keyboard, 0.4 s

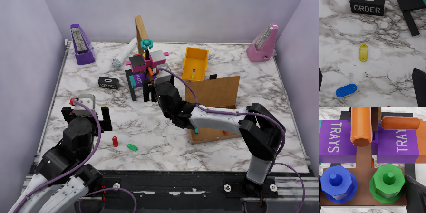R -14 766 542, -34 23 91, 94 3 35, 70. L -216 701 380, -3 25 97, 100 1 3, 83. Camera 936, 1 87 50, 100 -1 0

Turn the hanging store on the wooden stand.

R> d14 f1 w7 k1 q14 x12
